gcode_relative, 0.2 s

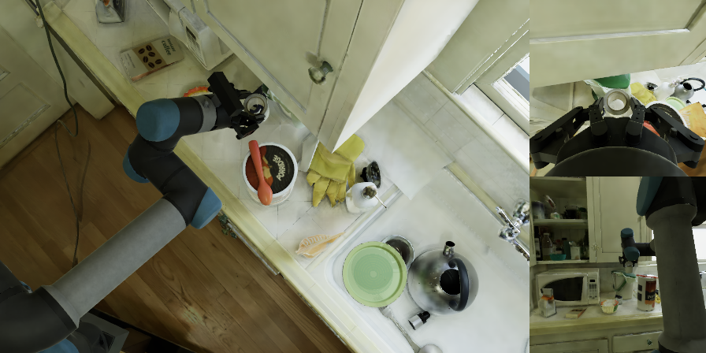R 700 -186 316, 54 -43 -73, -59 -81 4, 54. Camera 367 -368 1535, 16 7 -98, 41 -91 0

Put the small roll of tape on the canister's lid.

G91 G1 X-5.2 Y-6.6 Z-0.9 A0.2 B0.0 C-0.9 S14.3
